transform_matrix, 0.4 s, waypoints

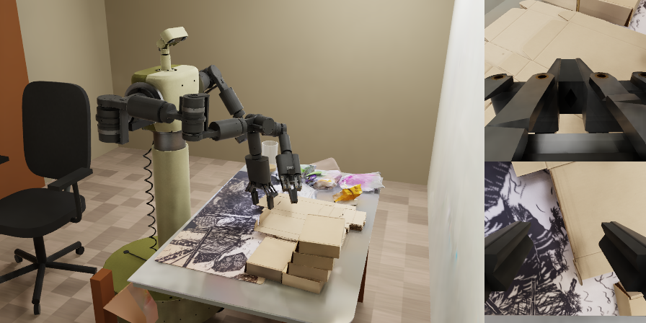R 467 -126 96, 11 10 -99, 93 -35 7, 60. L 565 -36 96, 35 -71 -61, -89 -45 1, 0. Camera 953 -1672 864, -33 88 -34, 94 35 0
right matrix: 0.341 0.933 0.114 0.467 0.930 -0.352 0.104 -0.126 0.137 0.071 -0.988 0.096; gripper: 0.060
left matrix: 0.280 -0.893 0.353 0.565 -0.540 -0.450 -0.711 -0.036 0.794 0.009 -0.608 0.096; gripper: 0.000

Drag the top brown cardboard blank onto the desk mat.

right matrix: 0.258 0.963 0.075 0.469 0.961 -0.264 0.087 -0.122 0.103 0.050 -0.993 0.096
left matrix: 0.276 -0.896 0.347 0.568 -0.542 -0.443 -0.715 -0.028 0.794 0.009 -0.608 0.100
